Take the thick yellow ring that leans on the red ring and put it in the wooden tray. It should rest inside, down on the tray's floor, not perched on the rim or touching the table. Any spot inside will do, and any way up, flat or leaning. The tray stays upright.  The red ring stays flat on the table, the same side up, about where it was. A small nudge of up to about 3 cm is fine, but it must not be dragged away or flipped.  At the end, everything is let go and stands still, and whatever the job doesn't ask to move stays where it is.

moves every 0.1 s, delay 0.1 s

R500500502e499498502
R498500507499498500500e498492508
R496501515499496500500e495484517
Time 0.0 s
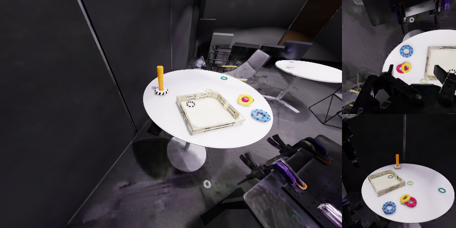C546 R639517319503598519402507482088e660453188

R494502526498493500500e492473530
R491503538497491500500e488463546
R489506550495489500500e484455562
R487512560494487500500e480450578
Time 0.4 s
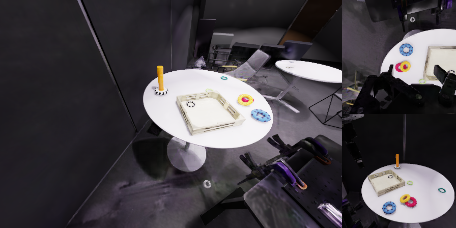C546 R638518324503598519403508477088e659449194

R486520570493486500500e477449592
R486529577492485500500e474453604
R487539582492484500500e473461614
R489549585492484500500e472471621
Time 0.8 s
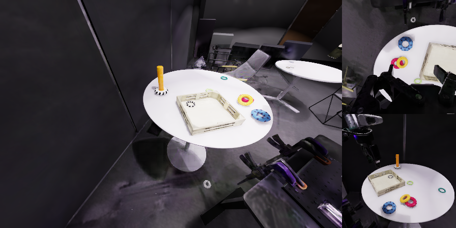C546 R634523340502599516407508464088e654437214

R490560586492483500500e472483625
R492570584492484500500e473495627
R494578581493484500500e475508625
R495584575494484501500e477519619
